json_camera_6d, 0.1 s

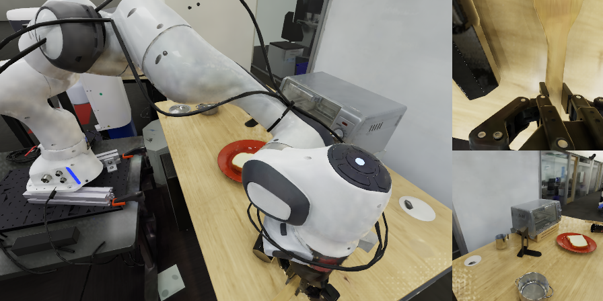R 145 283 447, -1 78 62, 60 50 -62, 20. Camera 550, 0 -78 -62
{"arm": {"position": [0.145, 0.283, 0.447], "rotation": [0.799, -0.371, 0.473, 0.601, 0.501, -0.622], "gripper": 0.020}}

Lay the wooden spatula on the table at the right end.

{"arm": {"position": [0.166, 0.306, 0.466], "rotation": [0.798, -0.384, 0.464, 0.602, 0.501, -0.621], "gripper": 0.000}}
